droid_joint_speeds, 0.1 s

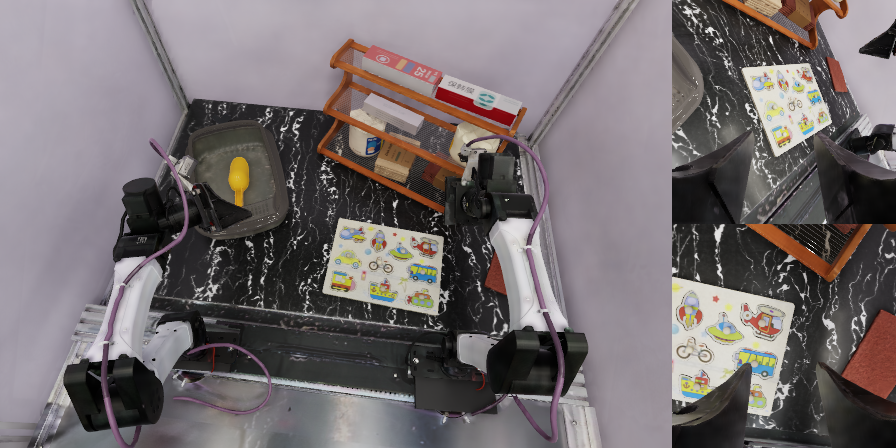R joints 1 71 66 -49 -3 -4, 300 -293 205, 59 6 -80, 11 -99 1, 49. L joints 10 51 38 -13 58 -23, 251 198 246, 62 -75 -23, -44 -58 69, 50. Camera -165 -34 975, 48 3 -88, 6 -100 1

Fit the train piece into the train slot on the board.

[0.00, 0.01, 0.03, -0.04, -0.01, -0.02, 0.41, -0.03, -0.01, -0.03, 0.06, -0.05, -0.04, 0.40]
